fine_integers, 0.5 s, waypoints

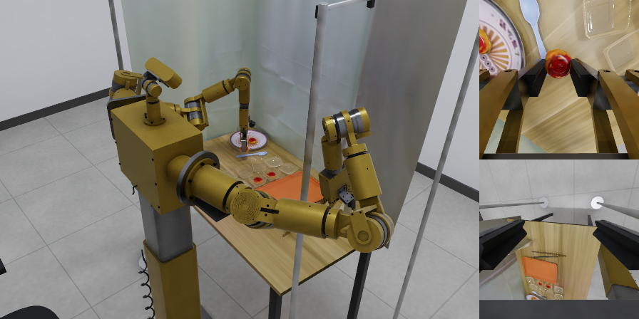R 280 -526 336, 28 2 -96, -96 0 -28, 91. L 529 299 72, 0 -1 -100, -64 -77 0, 34. Camera -593 -1208 1284, 48 67 -56, 81 -59 0
28016,-52572,33648,-20626,20581,-2759,9100,52857,29947,7199,29460,-10749,62,3361

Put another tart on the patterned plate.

28021,-52574,33648,-20628,20579,-2757,9100,60538,41206,6248,30526,-7234,4,3020
